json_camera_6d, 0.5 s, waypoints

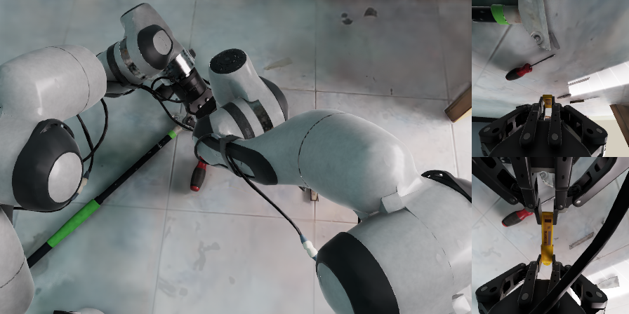R 33 -8 1053, 13 47 87, 66 -70 27, 27. L -39 -70 1071, 52 71 48, 67 -69 28, 22. Camera 1090, 0 -36 -93
{"right": {"position": [0.033, -0.008, 1.053], "rotation": [-0.735, -0.544, 0.404, 0.664, -0.696, 0.272], "gripper": 0.027}, "left": {"position": [-0.039, -0.070, 1.071], "rotation": [-0.523, -0.177, 0.834, 0.673, -0.686, 0.277], "gripper": 0.022}}

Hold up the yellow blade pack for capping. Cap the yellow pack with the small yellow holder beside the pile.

{"right": {"position": [0.016, -0.024, 1.051], "rotation": [-0.736, -0.543, 0.404, 0.664, -0.698, 0.270], "gripper": 0.000}, "left": {"position": [-0.042, -0.070, 1.070], "rotation": [-0.522, -0.180, 0.834, 0.676, -0.683, 0.276], "gripper": 0.000}}
